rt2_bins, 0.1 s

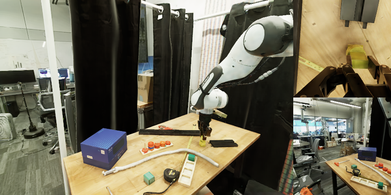R 482 -343 61, 0 0 -100, -79 62 0, 26. Camera 136 473 532, 70 -67 -24, -69 -72 -2

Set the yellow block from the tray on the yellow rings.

0 128 128 128 128 128 128 198
